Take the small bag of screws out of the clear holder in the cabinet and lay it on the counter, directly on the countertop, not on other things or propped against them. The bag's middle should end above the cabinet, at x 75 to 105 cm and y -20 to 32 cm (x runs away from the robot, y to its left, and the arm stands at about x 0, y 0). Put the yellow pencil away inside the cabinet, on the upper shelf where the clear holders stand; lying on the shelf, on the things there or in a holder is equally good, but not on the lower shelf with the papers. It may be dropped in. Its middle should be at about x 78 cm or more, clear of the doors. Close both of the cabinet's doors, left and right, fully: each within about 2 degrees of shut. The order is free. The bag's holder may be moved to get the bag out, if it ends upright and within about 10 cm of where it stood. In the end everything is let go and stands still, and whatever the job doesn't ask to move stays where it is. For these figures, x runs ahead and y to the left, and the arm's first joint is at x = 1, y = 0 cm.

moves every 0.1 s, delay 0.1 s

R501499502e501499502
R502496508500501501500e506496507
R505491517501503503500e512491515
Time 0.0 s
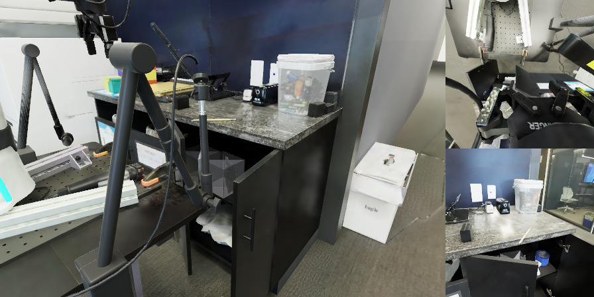C523 R416512443500600509420494560085e363416334

R510485530501506505500e521485526
R517480543502509507500e532480539
R524479555501512510500e542476553
R532481565500514511500e551475566
R540486574499516512500e559477577
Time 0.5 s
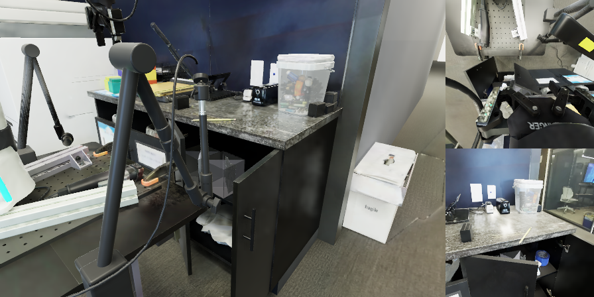C523 R421506452497599513426489566085e368413341

R549493580498518513500e565483587
R558501583497520513500e569491595
R568510584496522512500e570501600
R576520583495523510500e569513603
R581530580494523508500e567525604
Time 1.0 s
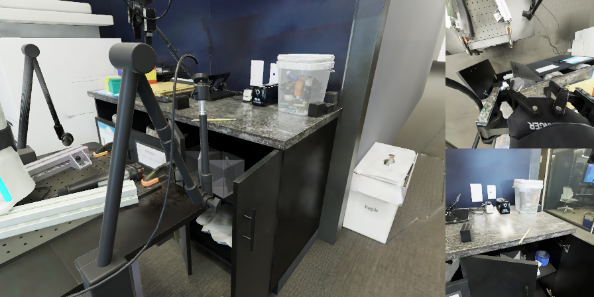C523 R440503476489598516444481581085e387408366

R583540576493523506500e564536603
R584548570492523505500e560547600
R582554564491522503500e554557595
R578558558491520500500e548565588
R572561552491518498500e542570580
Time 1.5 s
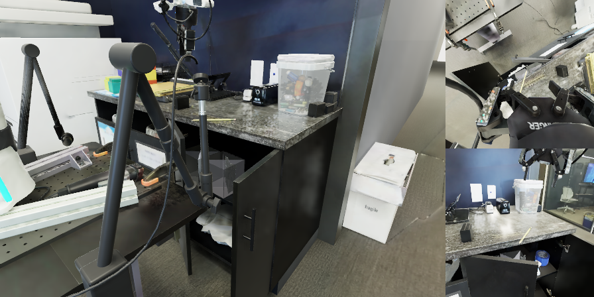C523 R470519497489599512470485594085e407419397

R564561546491516497500e535573571
R555558540492515496500e529573562
R547553535493512495500e524571552
R539547530493510495500e519566543
R530539525494508496500e515558534
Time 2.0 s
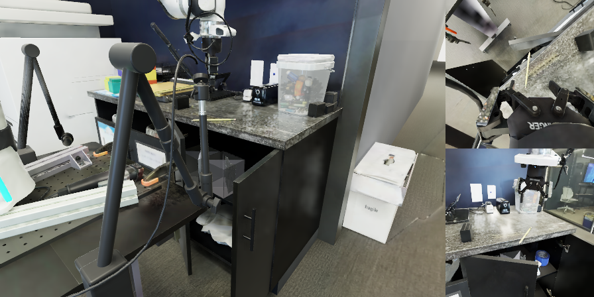C523 R492541509496600505487495599085e419440418

R523529520495507497500e511549526
R515519516497505498500e507536519
R509508512498503499500e504524512
R504501509
R502497506
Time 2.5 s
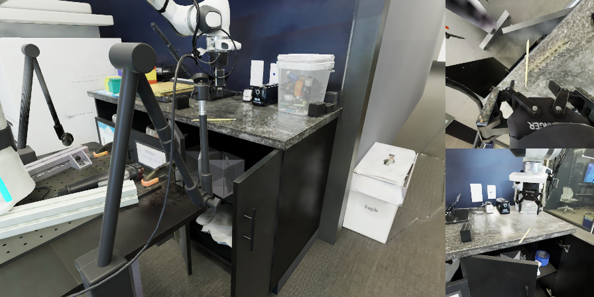C523 R499552514500600501492499600085e422453426

R501496504
R501497503
R500499503
R500501502
R500502501
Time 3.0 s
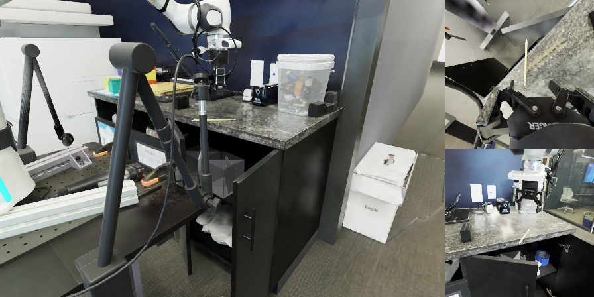C523 R499551515500600500493500600085e422454426

hold
hold
hold
hold
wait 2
R500505499500500500460
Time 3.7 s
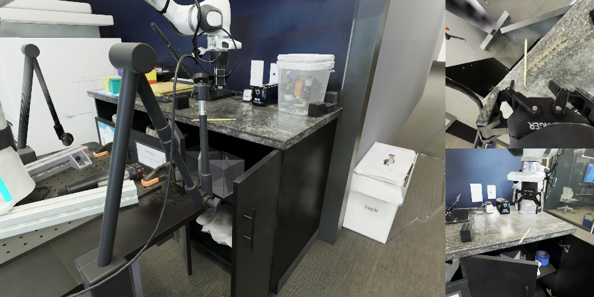C523 R499552515500600500493500600085e422456427

R500512498500500500460
R500526497500499500460
R500540496500499500460
R501539496501499500464
R502540498502498499473
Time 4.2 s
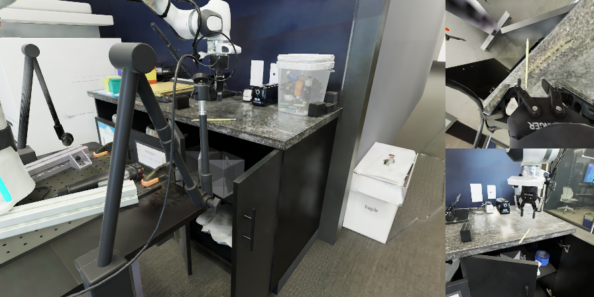C523 R499557514499600498494502600050e423458428

R502536499502498499482
R501531500502498499491
R500526501502497500500
R500522502503497500500
R500518502503497500500
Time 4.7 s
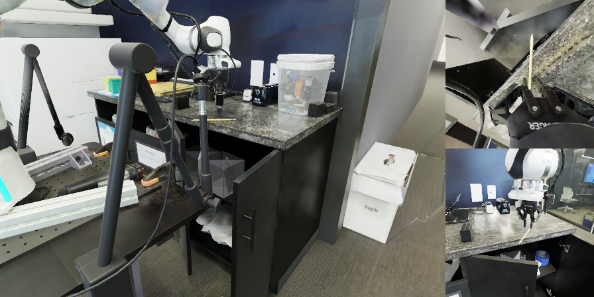C523 R499569513500600497494503600027e424463429

R501516503503497500500
R501514502503497500500
R501513502503497500500
R502512503503497500500
R501512503503497500500
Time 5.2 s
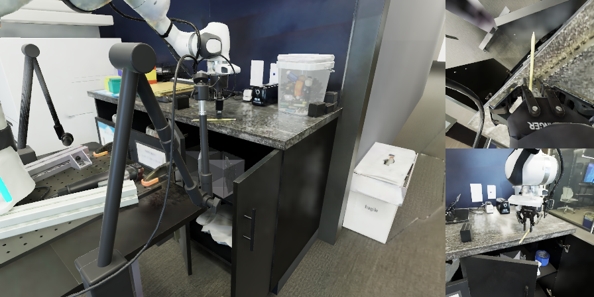C523 R499574512500600497494503600027e424465430

R501510503503497500500
R502508503503497500500
R502506503503497500500
R502504503503497500500
R502503503503497500500
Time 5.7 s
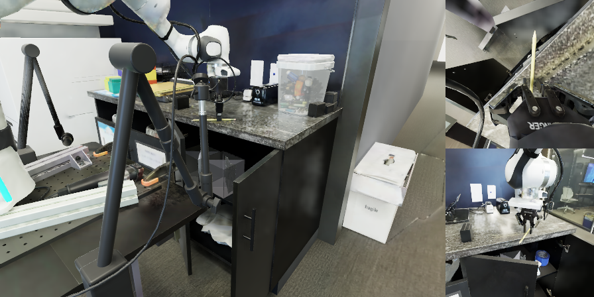C523 R499576512500600497494503600027e424466430

R502503503503497500500
R502503503503497501500
R501503502503498501500
R501503501
hold
hold
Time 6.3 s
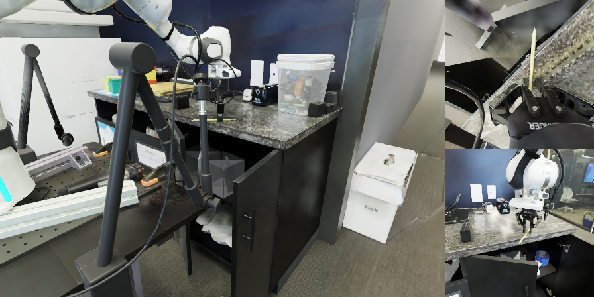C523 R500577513500600500492500600027e425466430

R498501499
R497501499
R497501499
R497501499
R497502499
R497504499
R497504499
R497504499
R498504499
R498504499
R498504499
R498504499
R498504499
R498504499
R497501499499500500473
R498498499499500500473
R497498499499500500476
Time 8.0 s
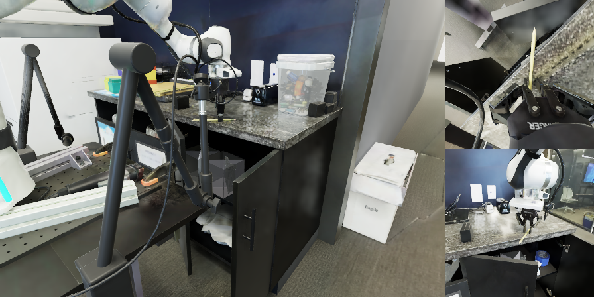C523 R500577513500600501492499600020e425466430

R498499498499500500485
R498499498499500500493
R498499498499500500493
R498499498499500500493
R498499498
R498499498
R498499498
R498499498
R498499498
R498499498
R497493496499504500493
R497487494499507500493
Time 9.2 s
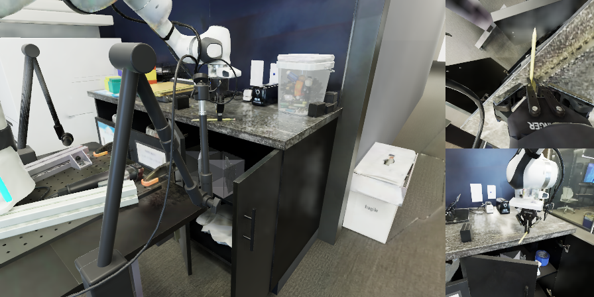C523 R499577514500600500492500600007e425465430

R495476489499514500493
R495466486500519500493
R492456483500524501493
R489451481500527502493
R485450478500529503493
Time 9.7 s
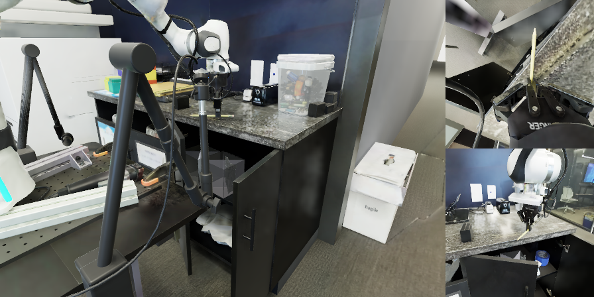C523 R497570510500600500508500600007e422459428

R483452475500529504493
R479456473500529505493
R477459472501529506493
R473464471501529507493
R470468470502529508493
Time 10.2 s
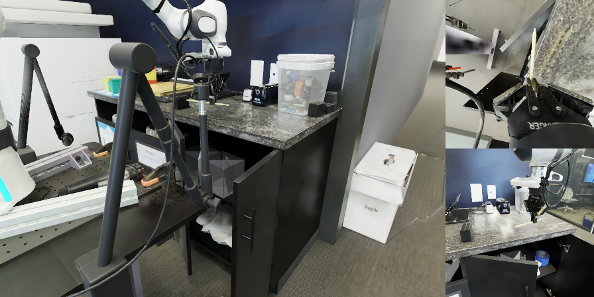C523 R492556503495600501539501592007e416445423

R468474469502529509493
R467478469503528509493
R468484469504528509493
R470489471505528509493
R472496473506528508493
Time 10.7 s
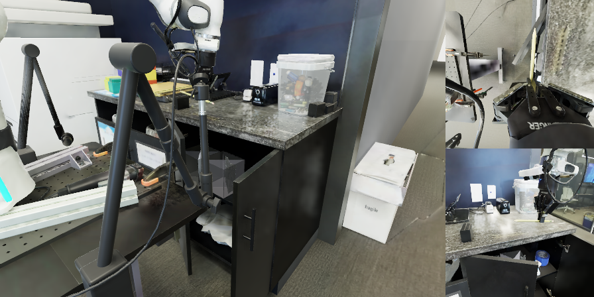C523 R480550492485599505566506575007e411433415

R474500474506528508493
R477506475506528508493
R479509477507528508493
R483514480507528507493
R485517482507528507493
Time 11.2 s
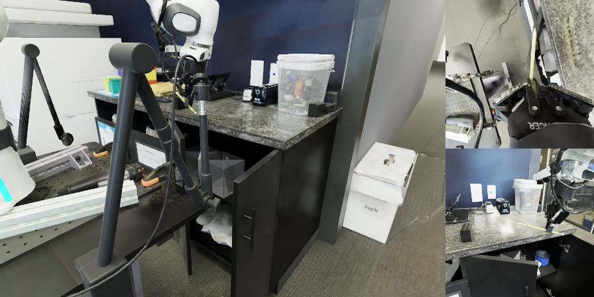C523 R470555482476596517585512552007e409426408

R488521485507528507493
R491524487508528507493
R496528490508528507493
R501530492508527507493
R507534495508526506493
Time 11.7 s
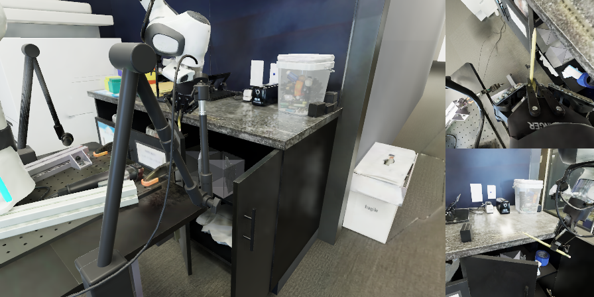C523 R462566475474591533596519523007e409425407

R513539498508525505493
R518544501507525505493
R521548504507525505493
R526550507507525505493
R531550512508525505493
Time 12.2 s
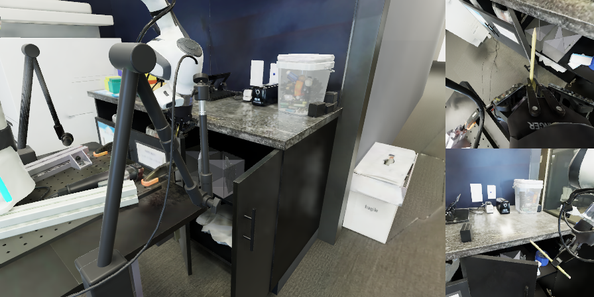C523 R460580471478585548596528494007e415430410

R537549517508525505493
R541549520509525505493
R544547524510524505493
R546546526511524505493
R540535523509517503493
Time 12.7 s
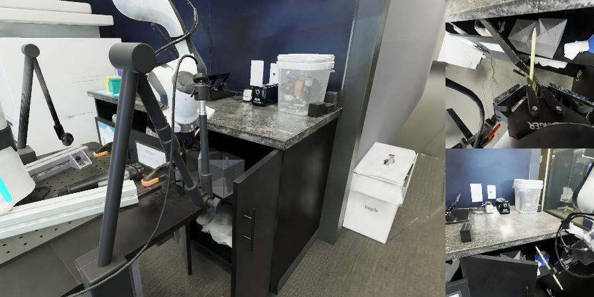C523 R467596473488579560587537468007e424442417

R542533524510517503493
R545531527511518504493
R541524525510515503493
R545525525511516503493
R548525527512518503493
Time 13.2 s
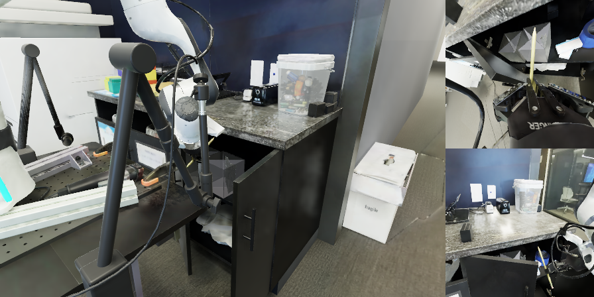C523 R476606478497572569577545455007e431454420

R543520524511515502493
R547520526512515503493
R550520527513516503493
R547517526512515502493
R550517527513516503493
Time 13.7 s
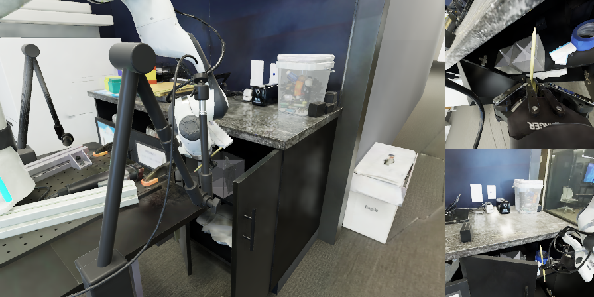C523 R487611485508564577567554449007e437464420

R552517529515516503493
R548515528514515502493
R551515529515515502493
R552516530516516502493
R549514528515514501493
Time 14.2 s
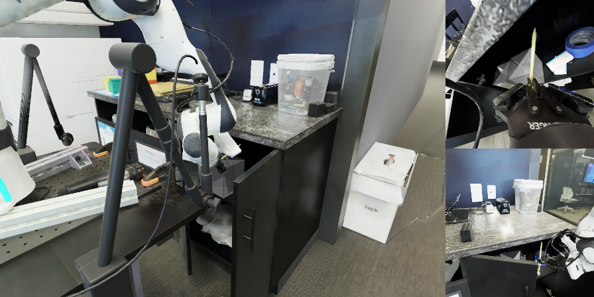C523 R500615492520552583557563447007e442475419

R551514529516514501493
R552514530516514500493
R550513528516514500493
R547513526515513499493
R543512523514511499493
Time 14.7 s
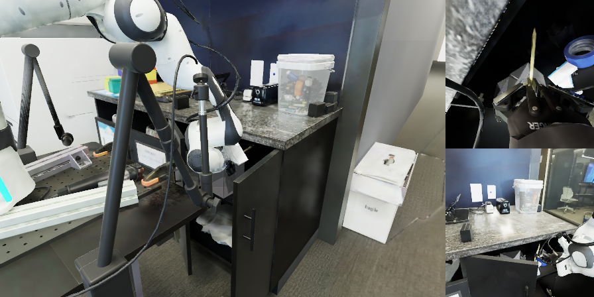C523 R512618501532539586550571450007e445488418

R540510520512510499493
R537508517511509499493
R533506514509507499493e506543484
R529505511508506499493e506540483
R528505508507506499493
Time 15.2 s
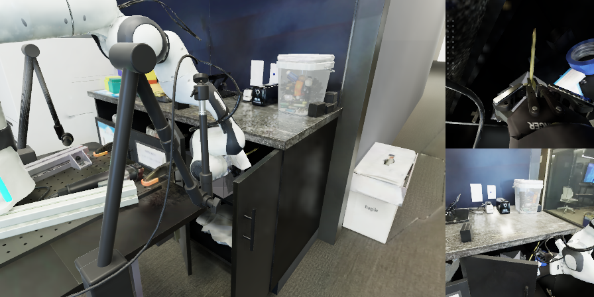C523 R519620508540529587546576454007e446500416

R527506505505505498493
R525506505504504498493
R523506506504504498493
R521506505504504498493
R519505503503504498493
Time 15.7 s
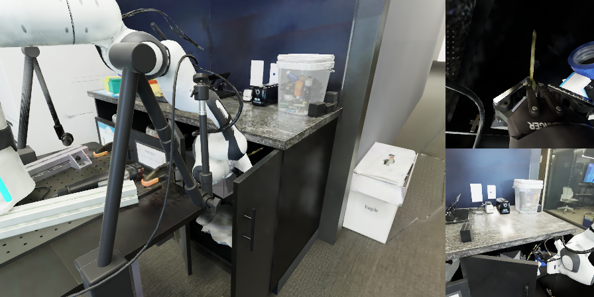C523 R523621510543523587545578457007e446507413

R518505500502504499493
R517504498501504499493e502518490
R516503498501504499493e502516490
R516502497501503499493
R515502497
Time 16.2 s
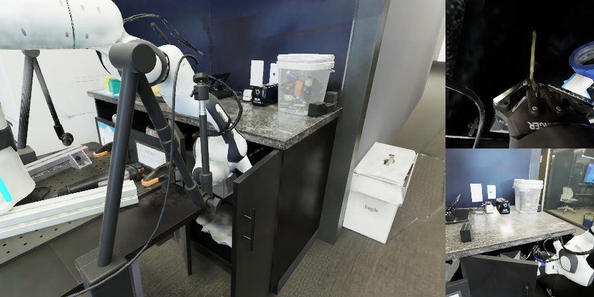C523 R525621511545522587545579457007e446510412

R513501498
R511497501
R508494504
R505494505
R501495505
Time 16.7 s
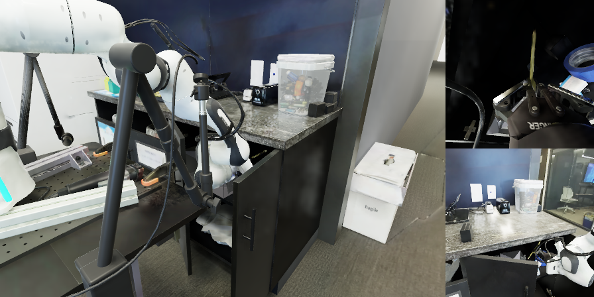C523 R528623510547521586544578457007e447513410

R499497503
R498499501
R497501500
R497501500
R497501500
R498500500
R498500500
R498500500
R498500500
hold
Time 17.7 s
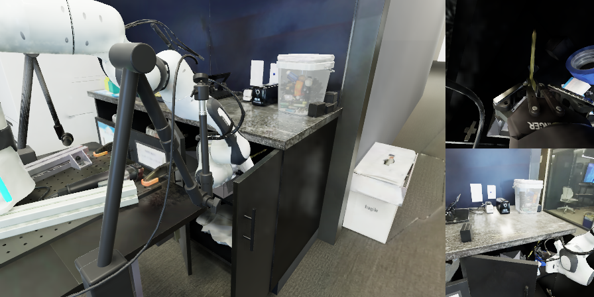C523 R528622511546521586545578457007e446514410

hold
hold
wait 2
R500498500500500500540
R500498500500500500540
R500498500500500500539
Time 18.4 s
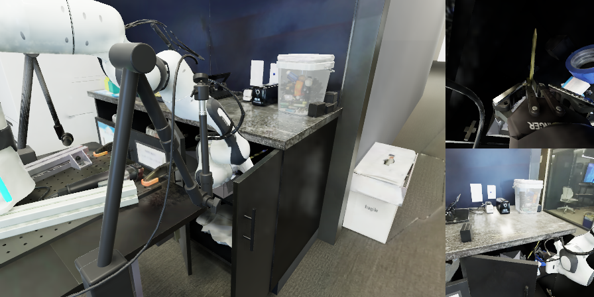C523 R528622511546521586545578457014e446514410

R500498500500500500530
R500498500500500500522
R500498500500500501513
R500499500500500501505
hold
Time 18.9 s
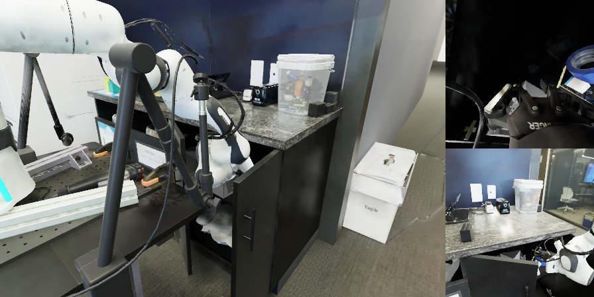C523 R528622511546521586545578457049e446513411

hold
hold
hold
hold
hold
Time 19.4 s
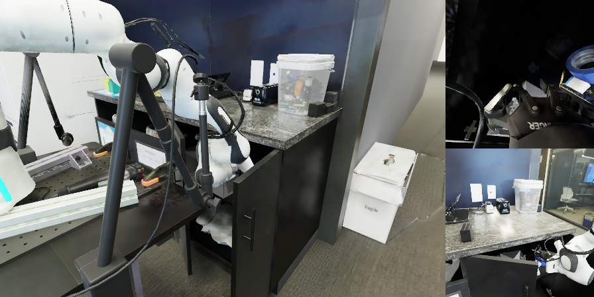C523 R528622511546521586545578457049e446513411

hold
hold
hold
hold
hold
R498500498499499498537
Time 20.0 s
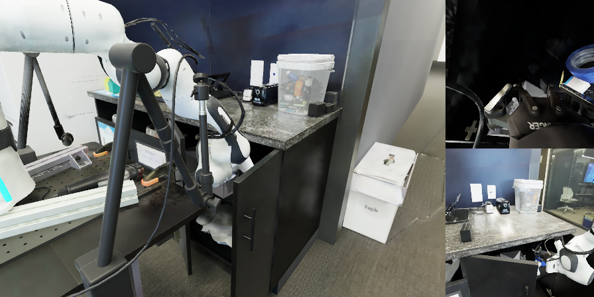C523 R528622511546521586544579457049e447513411

R495500496498497496537
R488499491496494491534
R482497487494490487525
R475496482492487483517
R471495478490485481508
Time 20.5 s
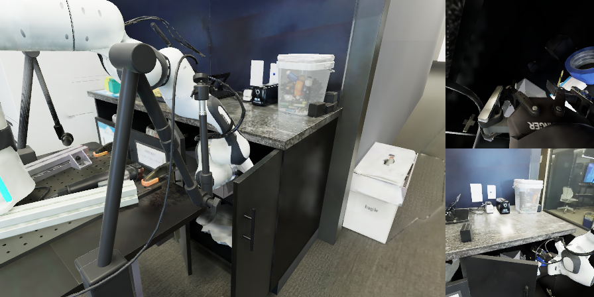C523 R526623508543522588552574456081e447510411

R468494478489484479500
R467493479489484478500
R466493486490486477500
R466494492490487476500
R467496499490488475500
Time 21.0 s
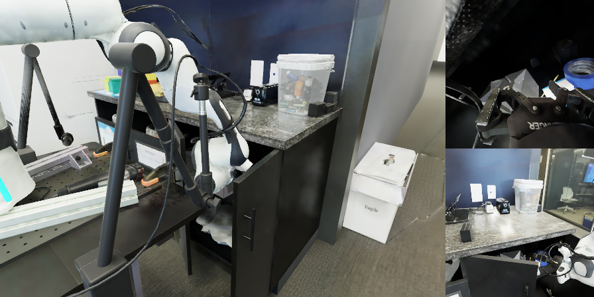C523 R517623501533525591574553459085e449502412

R468498504490489474500
R471499506491490475500
R476499506493492476500
R482499504495495480500e496493505
R486498503496496482500e498495503
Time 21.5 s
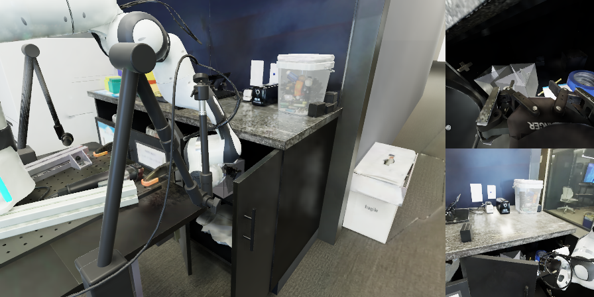C523 R507624503527528592590525466085e446498416

R489498502497497484500
R490497502497498485500
R490497503498499487500
R490497504499499488500
R490497504499499489500
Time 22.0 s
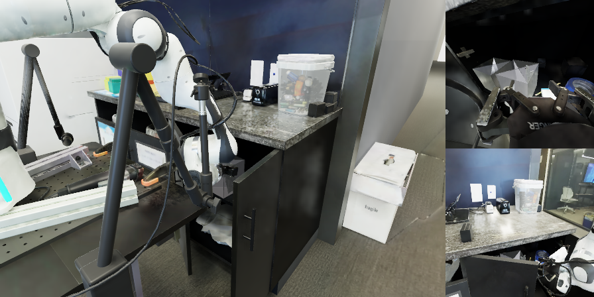C523 R504625503527530592595509470085e445497417

R493497503500500492500
R496497502500500494500e503498497
R498496501501501495500e504498496
R499496501501501496500
R499496501501501497500
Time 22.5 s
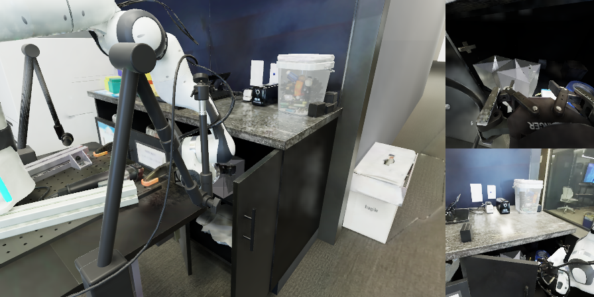C523 R502625504527530592596503471085e444497418

R499496501501501497500
R499497500501502498500
R500498499
R501498499
R502499499
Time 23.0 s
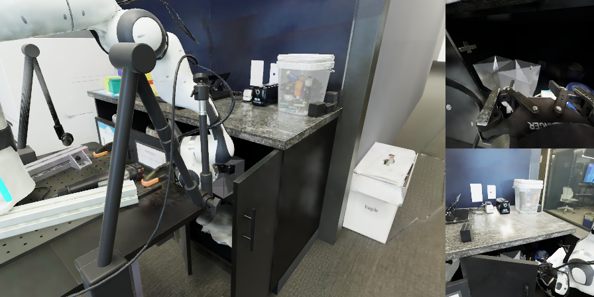C523 R501624504528529592596501471085e445496417

hold
hold
hold
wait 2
R501502505500500500463
R502504509499501500463
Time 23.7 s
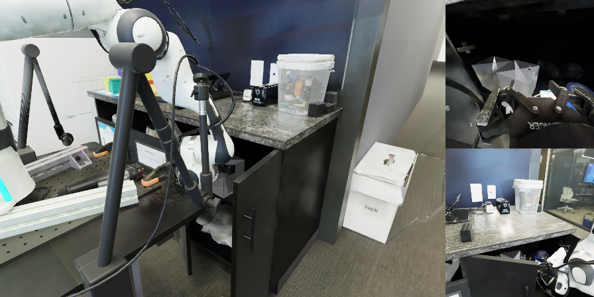C523 R502624504529528591595501470084e445496417

R506508519498503501466
R510512529496505501476
R509513527496503501485
R509517529496503501494e493529502
R509520526496503501500e494533500
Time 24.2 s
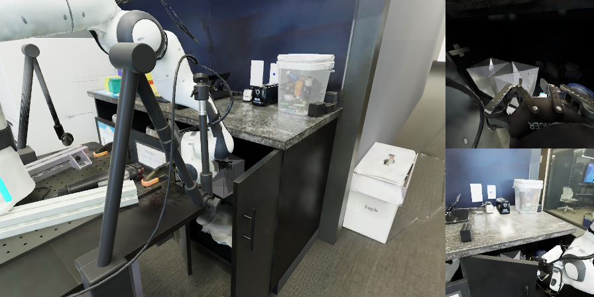C523 R504623509533530590594501466049e444497418

R512521524497504501500
R513519517498503500500
R513518514498503500500
R512517512498503500500
R510516512e496531495
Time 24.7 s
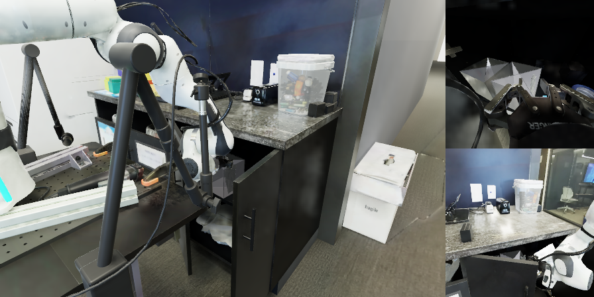C523 R505625516535533588593501463049e443502419

R508515513e495530495
R508514512
R509514510
R509514509498501499500
R507513507
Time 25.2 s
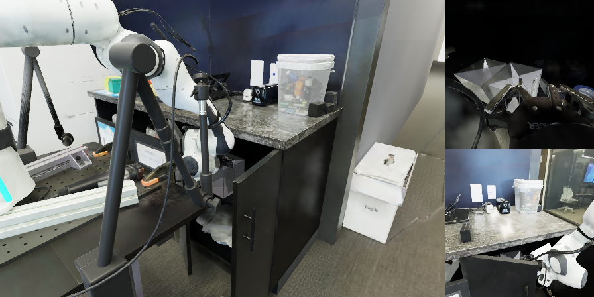C523 R507627520537534587592502461049e442506419

R505512506
R503511504
R502511503
R502511503
R501510503
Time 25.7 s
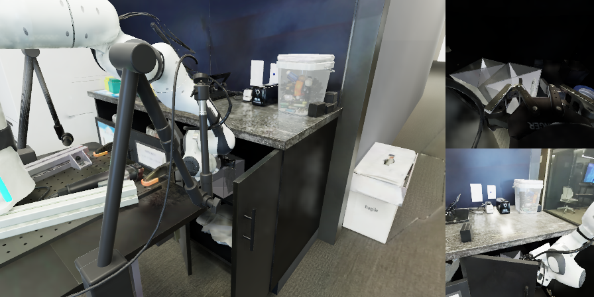C523 R508628521537534586592501460049e441509418

R502507504
R503502506
R505496507
R505494506
R504494503
